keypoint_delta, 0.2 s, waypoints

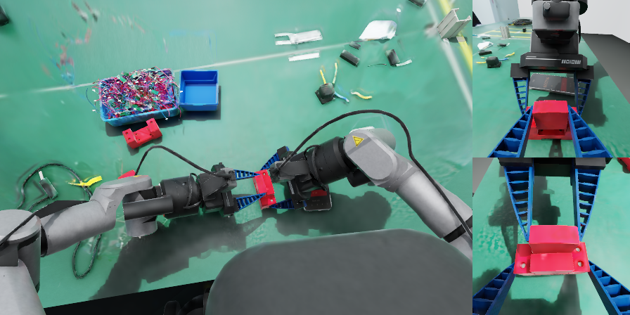R 84 835 180, -67 72 -16, -25 -1 97, 90. L 50 790 175, 94 26 22, 24 -6 -97, 45. Camera 873, 0 95 30, 100 0 0

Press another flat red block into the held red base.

R500500500490500540510500459 L502505495488503549509496462
